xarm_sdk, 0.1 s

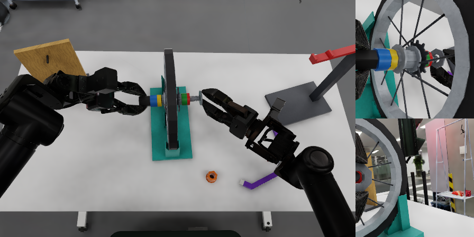R 556 -61 160, 62 78 -10, -14 -2 -99, 41. L 535 114 163, 24 -71 -67, -96 -8 -27, 28. Camera 154 26 861, 43 -2 -90, 1 -100 3
right.set_servo_cartesian([556.0, -60.7, 160.1, -95.7, 5.6, -39.3])
right.set_gripper_position(371)
left.set_servo_cartesian([535.1, 113.9, 162.9, -158.3, -44.1, -100.9])
left.set_gripper_position(252)

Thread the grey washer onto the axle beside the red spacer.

right.set_servo_cartesian([556.1, -62.8, 160.6, -95.7, 5.6, -39.7])
right.set_gripper_position(0)
left.set_gripper_position(0)
